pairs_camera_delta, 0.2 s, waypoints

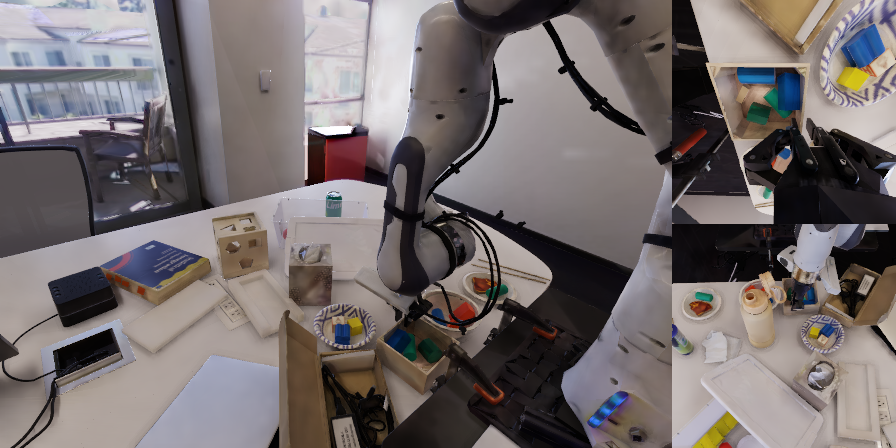R 159 225 828, 7 84 53, -69 -35 64, 22. Camera 641, 4 -88 -46

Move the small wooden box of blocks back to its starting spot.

position x=-4 y=+10 z=+9 rotation rx=+0.7 ry=-0.7 rz=+0.6 grip=-1
